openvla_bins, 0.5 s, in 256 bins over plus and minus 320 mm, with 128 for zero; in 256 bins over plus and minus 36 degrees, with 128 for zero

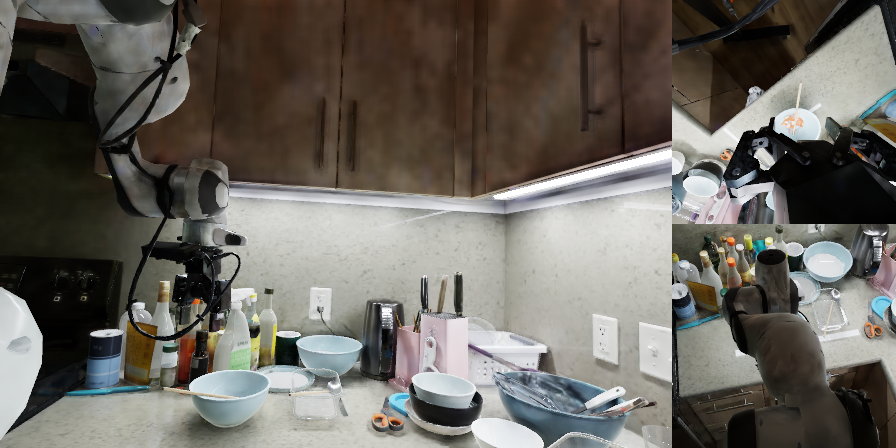R -283 215 718, -5 100 -7, -86 0 51, 88. Camera 404, 5 -100 8

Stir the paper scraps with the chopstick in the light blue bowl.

121 151 124 128 128 128 175
